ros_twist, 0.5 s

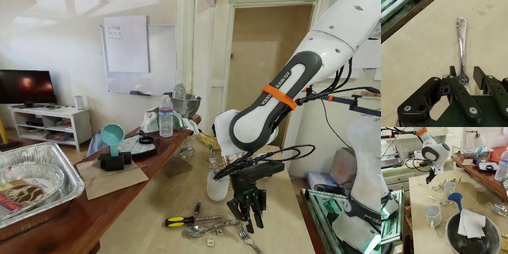R 335 144 65, -38 36 -85, 70 71 -1, 35. Camera 411 593 516, 27 -90 -34, -96 -29 3

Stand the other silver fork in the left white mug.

twist: {linear: {x: 0.001, y: 0.000, z: 0.000}, angular: {x: -0.01, y: 0.00, z: -0.01}}
gripper: {position: 0.036}
